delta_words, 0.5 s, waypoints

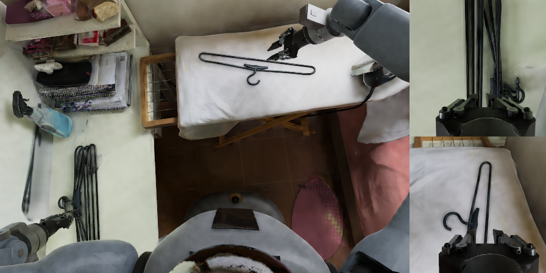R 135 799 479, -55 82 15, 11 -11 99, 31. L -544 848 -46, -3 95 31, -99 1 -16, 16. Camera 869, -11 97 24, 99 11 0

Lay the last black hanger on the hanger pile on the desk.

R right 27 down 6 away 8 tipnear 5 cw 5 tipright 1 open 1 L right 0 open 1
